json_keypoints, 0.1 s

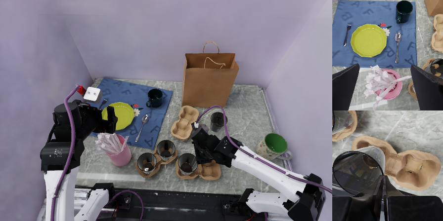R 170 -87 134, 36 23 -90, 27 -95 -14, 3. L 238 288 351, 89 -16 -44, -17 -99 1, 87. Camera -120 39 935, 56 3 -83, 5 -100 0
{"right": {"points": [126.6, -115.4, 242.0, 167.1, -76.1, 135.5, 173.4, -98.5, 132.2]}, "left": {"points": [131.4, 306.6, 403.1, 228.6, 235.3, 350.8, 246.8, 340.3, 350.3]}}

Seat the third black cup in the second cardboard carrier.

{"right": {"points": [128.0, -116.0, 231.8, 168.5, -76.5, 125.4, 174.4, -96.7, 122.3]}, "left": {"points": [131.6, 306.6, 403.1, 228.6, 234.9, 350.9, 247.1, 340.5, 350.4]}}
